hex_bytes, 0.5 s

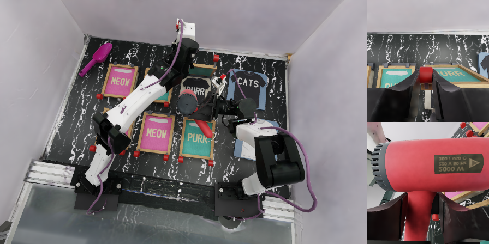R 43 654 242, -99 -5 9, 0 85 52, 54. L 12 631 487, 10 44 89, 99 0 -11, 20. Camera 856, 1 95 30, 100 -1 0

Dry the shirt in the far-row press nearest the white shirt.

7C27B688483B7CE7A39A2800800800800800800CEA
